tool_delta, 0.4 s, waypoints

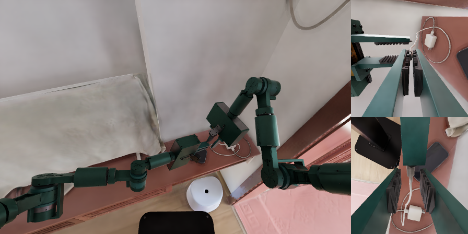R 151 634 348, -30 94 -16, -46 0 89, 25. L 120 636 336, 82 35 45, -31 94 -16, 6. Base. Camera 832, -1 79 61, 100 1 0

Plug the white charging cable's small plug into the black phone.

R500500500500499500475 L502500500500500500494 B500500500
